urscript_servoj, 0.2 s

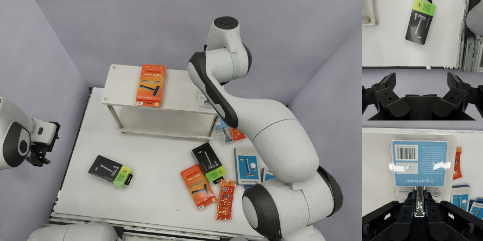R joints 8 15 13 -88 -3 102 -25, 606 -101 386, 0 0 -100, 0 -100 0, 11. L joints 9 -45 15 -148 11 104 62, 289 458 366, 0 0 -100, -100 -1 0, 85. Camera 69 -17 1177, 43 2 -90, 10 -100 2
servoj([0.1320, 0.2573, 0.2225, -1.5281, -0.0586, 1.7772, -0.4280]) # right
rq_move(223) # right
servoj([0.1551, -0.7783, 0.2620, -2.5785, 0.1906, 1.8163, 1.0749]) # left
rq_move(0) # left

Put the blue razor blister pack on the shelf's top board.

servoj([0.1357, 0.2526, 0.2266, -1.5521, -0.0577, 1.8020, -0.4280]) # right
rq_move(255) # right
